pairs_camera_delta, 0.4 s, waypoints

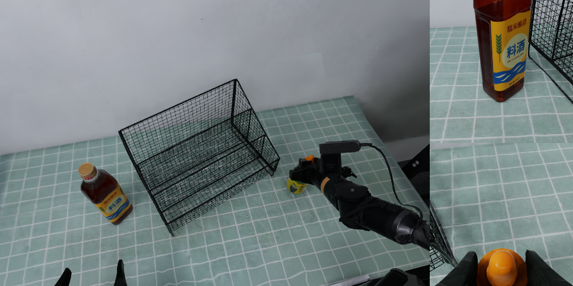R 246 51 733, -6 -28 96, 100 -6 5, 30. L -250 266 580, -15 -58 80, 99 -11 11, 100. Camera 790, 0 -56 -83

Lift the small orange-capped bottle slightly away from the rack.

R: position x=+3 y=+6 z=+5 rotation rx=-1.1 ry=+0.8 rz=+0.1 grip=-30 | L: position x=+0 y=+0 z=+0
